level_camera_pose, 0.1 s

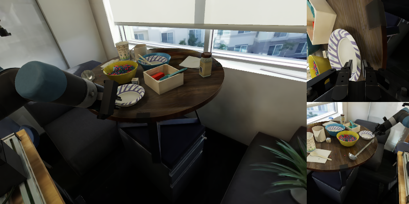R -173 319 442, 22 72 66, -23 70 -68, 22. Camera 361, -7 60 80, 99 11 0
R457580361522572566477570432022

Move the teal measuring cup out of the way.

R455563355522572566478570432022
